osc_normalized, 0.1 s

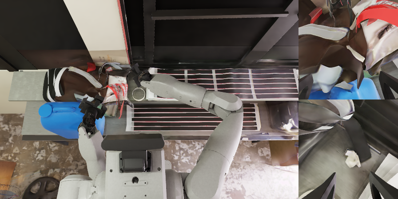R 639 5 351, 48 21 -85, 54 -84 10, 47. L 443 251 461, 78 1 -62, -33 -84 -43, 89. Camera 62 -40 1580, 33 -1 -94, -2 -100 0

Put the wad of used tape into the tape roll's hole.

[0.000, 0.004, -0.013, 0.001, 0.005, -0.002, -0.06, 0.000, 0.000, 0.000, 0.000, 0.000, 0.000, -0.98]
